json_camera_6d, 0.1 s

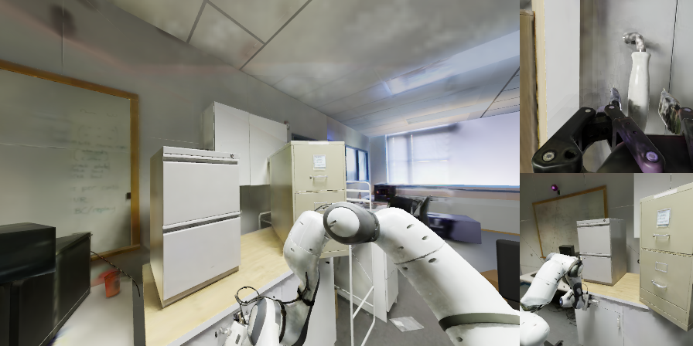R -98 654 653, -38 45 81, 29 89 -35, 47. Camera 545, -3 -100 2
{"arm": {"position": [-0.098, 0.654, 0.653], "rotation": [0.875, -0.102, 0.472, 0.294, 0.887, -0.355], "gripper": 0.047}}

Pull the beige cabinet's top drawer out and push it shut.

{"arm": {"position": [-0.087, 0.643, 0.642], "rotation": [0.881, -0.101, 0.463, 0.287, 0.891, -0.352], "gripper": 0.046}}
